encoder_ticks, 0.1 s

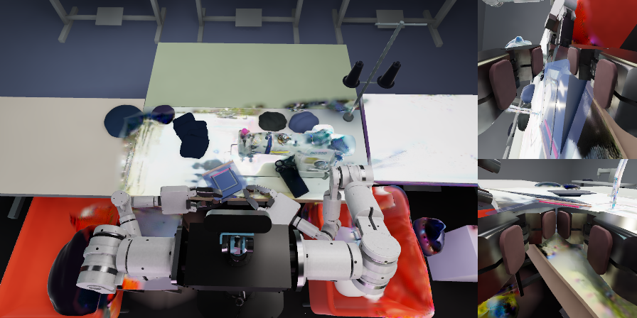R joints -32 87 83 85 -57 -104 -20, 404 -22 19, 58 81 -13, 81 -58 -1, 17. L joints -81 -99 70 -113 -79 107 146, 339 100 61, 12 -98 -14, -39 8 -92, 46. Camera -129 -10 1393, 46 2 -89, 2 -100 -1
1682,3035,2993,3015,1401,859,1823,17,1127,924,2839,761,1145,3265,3713,46

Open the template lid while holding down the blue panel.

1682,3035,2993,3015,1401,859,1823,17,1139,932,2850,752,1138,3241,3744,45
